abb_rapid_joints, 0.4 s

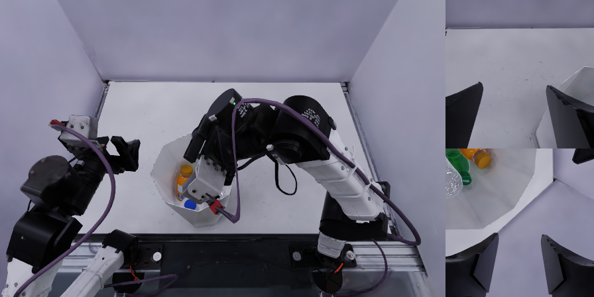R joints 67 105 147 -90 -2 -93, 180 50 398, 23 63 -74, 24 70 67, 56. L joints -20 31 60 -37 -10 -7, 211 258 357, 98 -15 -14, -14 -99 9, 81. Camera -110 10 854, 51 0 -86, 0 -100 0
T_ROB_R: MoveAbsJ [67.3,105.5,147.4,-90.3,-1.6,-92.7], vmax, fine, tool0;
T_ROB_R: g_MoveTo 55.7;
T_ROB_L: MoveAbsJ [-20.0,30.8,59.8,-36.8,-10.1,-7.0], vmax, fine, tool0;
T_ROB_L: g_MoveTo 81.4;

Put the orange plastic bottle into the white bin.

T_ROB_R: MoveAbsJ [67.6,93.1,136.7,-89.7,-0.4,-92.4], vmax, fine, tool0;
T_ROB_R: g_MoveTo 55.6;
T_ROB_L: g_MoveTo 81.7;
